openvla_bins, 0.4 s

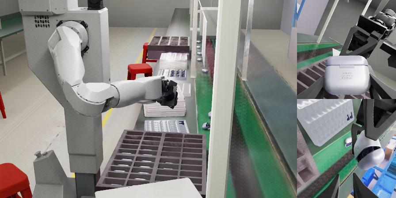R 129 19 1799, 33 38 87, 17 -92 34, 19. L 113 9 1862, 19 11 -98, -89 -40 -21, 58. Camera 877, 0 -94 -34

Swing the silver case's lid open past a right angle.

129 127 129 130 124 123 55 128 129 128 128 128 129 134
